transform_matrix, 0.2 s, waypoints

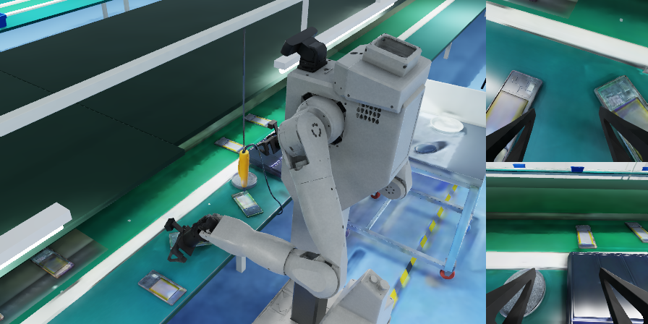R 438 -258 163, 93 -3 -38, -3 -100 0, 89. L 372 430 74, 64 23 -73, 35 -94 2, 89. Camera -552 1298 1316, 48 -67 -56, -82 -58 0
right matrix: 0.376 -0.028 0.926 0.438 -0.009 -1.000 -0.027 -0.258 0.927 0.002 -0.376 0.163; gripper: 0.089
left matrix: 0.681 0.349 0.644 0.372 0.265 -0.937 0.228 0.430 0.683 0.016 -0.731 0.074; gripper: 0.089

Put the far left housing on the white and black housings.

left matrix: 0.730 0.209 0.651 0.355 0.154 -0.978 0.142 0.478 0.666 -0.004 -0.746 0.067; gripper: 0.090
